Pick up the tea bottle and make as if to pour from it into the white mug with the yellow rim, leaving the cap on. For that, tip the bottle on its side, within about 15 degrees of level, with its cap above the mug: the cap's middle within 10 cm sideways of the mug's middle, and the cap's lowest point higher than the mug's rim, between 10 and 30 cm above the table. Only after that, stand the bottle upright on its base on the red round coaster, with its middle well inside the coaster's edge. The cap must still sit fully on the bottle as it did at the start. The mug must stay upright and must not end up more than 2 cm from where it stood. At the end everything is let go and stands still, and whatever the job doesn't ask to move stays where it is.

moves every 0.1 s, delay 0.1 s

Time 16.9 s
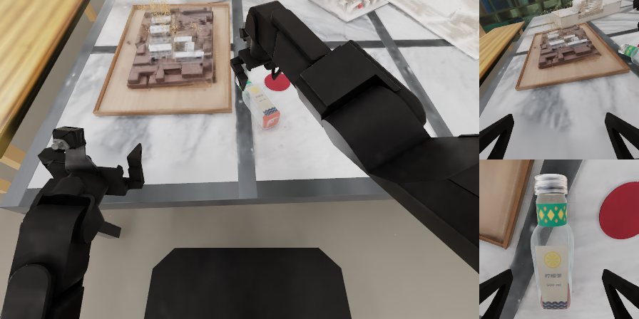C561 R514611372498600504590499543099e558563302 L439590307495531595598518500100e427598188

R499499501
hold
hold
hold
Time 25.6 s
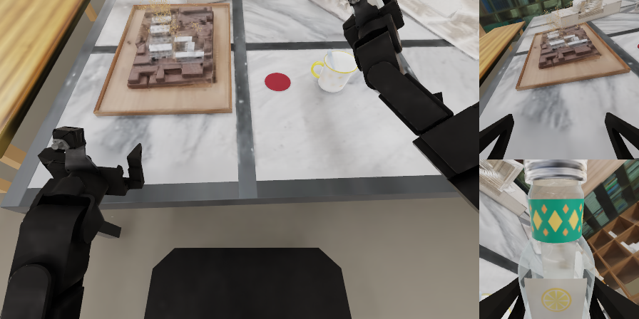C561 R577569394517497598570430486056e605571280 L439590307495531595598518500100e426598188

R448496502505499528490
R445500503505500528490e443526508
R443514504503500528490e435526506
R445525505502500529490
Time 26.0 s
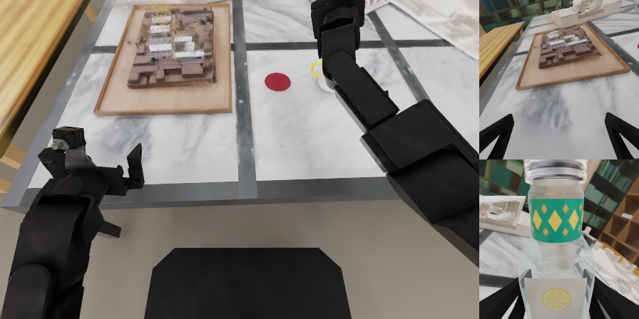C561 R555564396518494598591464481056e586579285 L439590307495531595598518500100e426598188

R455547504500501523490
R465562504500501519490
R481573502497501513490
R493573500495502507490
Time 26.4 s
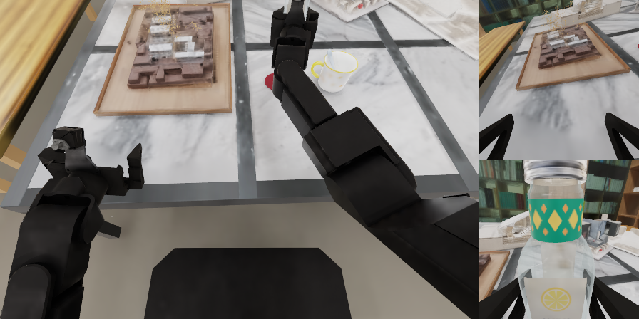C561 R535577398518492598598495481056e563585285 L439590307495531595598518500100e427598188

R501558499495502504490
R503547499495502502490
R501531499
R499525499498500502490
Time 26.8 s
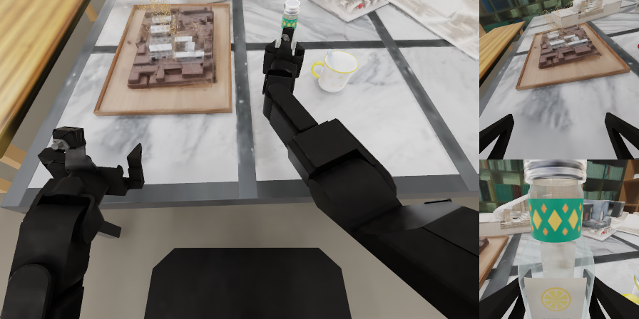C561 R534597398520496598598498479056e556587284 L439590307495531595598518500100e427598188

R501517500
R503512501e502495505
R501506501e503496505
hold
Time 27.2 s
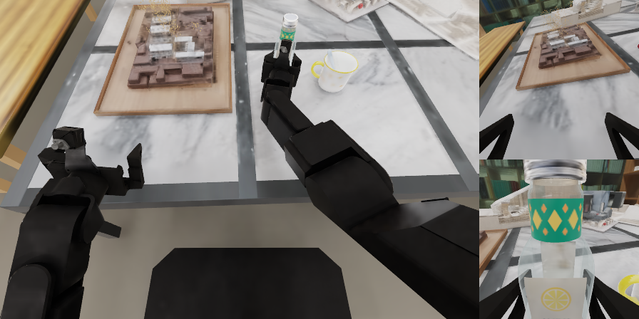C561 R534604397521498598598500479056e555586284 L439590307495531595598518500100e427598188

R503501500
R504501500
R504501500
R504501500
R502501500
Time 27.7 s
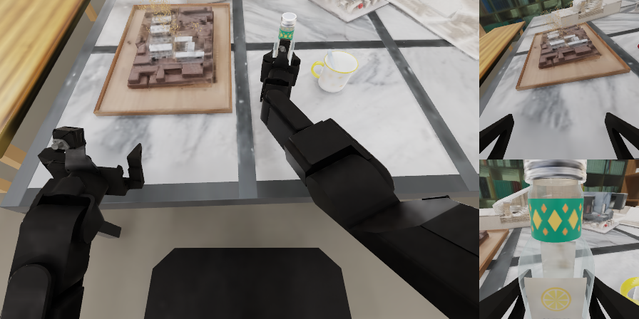C561 R534604398521498598598499479056e555586285 L439590307495531595598518500100e427598188

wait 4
R500502499
R500503499
R500503500499500501526
R500503500499500501526
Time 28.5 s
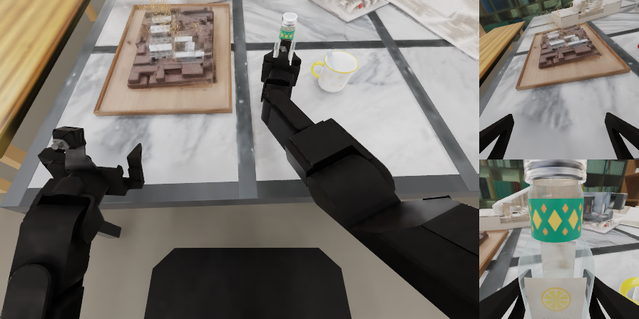C561 R534604398520497598598499480059e555586285 L439590307495531595598518500100e427598188

R500502499500500500520
hold
R501502499
R501502499
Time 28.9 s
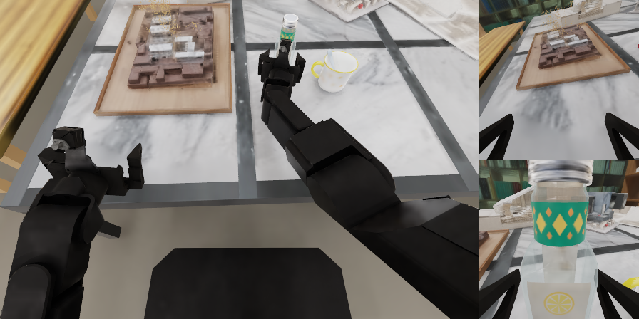C561 R534604398520497598598500480081e555586285 L439590307495531595598518500100e427598188

R501502499
R499501493500500500518
R498500486500500500518
R494499472501500500511
R491498464
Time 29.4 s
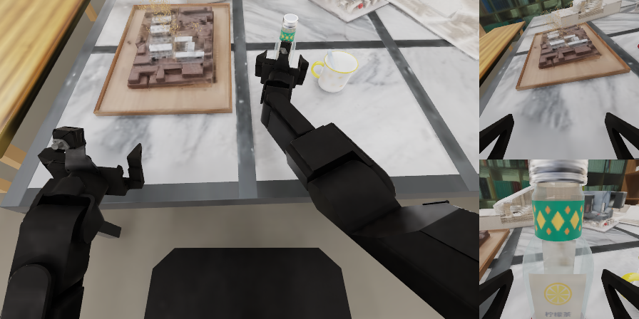C561 R534604394521498598598500479098e557588282 L439590307495531595598518500100e427598188

R487489459e514522471
R487478458e517518473
R488466466504497500500
R489463473504498501500
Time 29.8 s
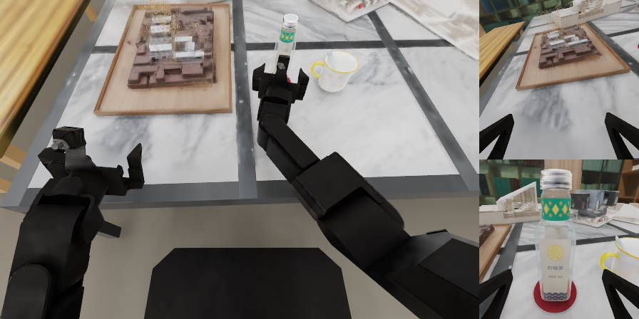C561 R531602379522500598598499478099e561596272 L439590307495531595598518500100e427598188

R491469482503498501500
R493477487503499501500
R498489492
R498497495
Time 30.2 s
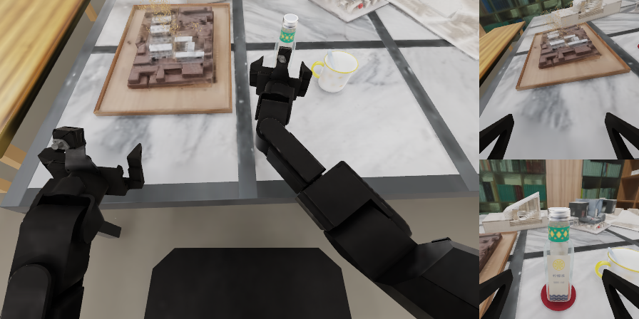C561 R529592373521497598598500479099e564598269 L439590307495531595598518500100e427598188

R499500497
R500500497
R500500498
R500500498
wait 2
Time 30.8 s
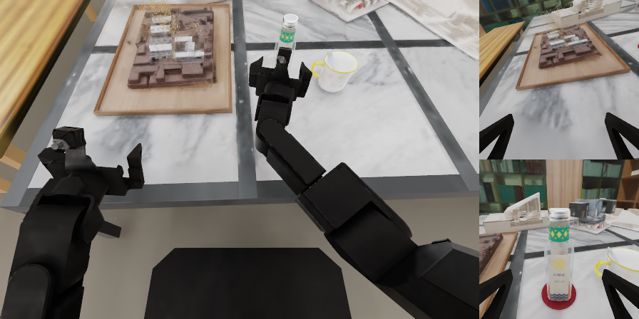C561 R529592372521497598598500479099e564598268 L439590307495531595598518500100e427598188

hold
hold
hold
hold
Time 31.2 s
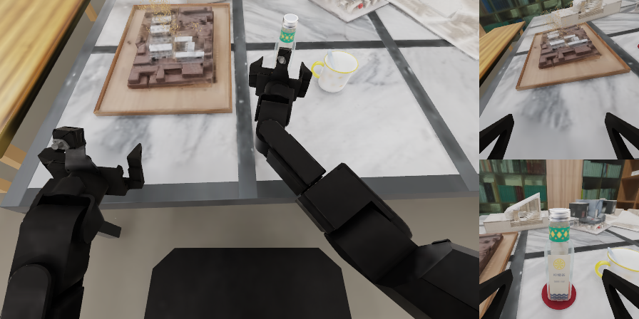C561 R529592372520497598598500480099e564598268 L439590307495531595598518500100e427598188

hold
hold
hold
hold
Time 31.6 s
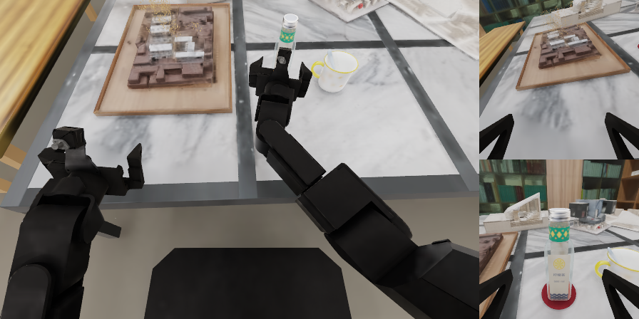C561 R529592372520497598598500480099e564598268 L439590307495531595598518500100e427598188

hold
hold
hold
hold
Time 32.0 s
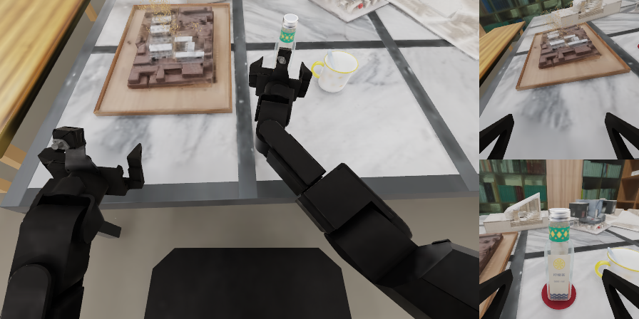C561 R529592372520497598598500480099e564598268 L439590307495531595598518500100e427598188

done
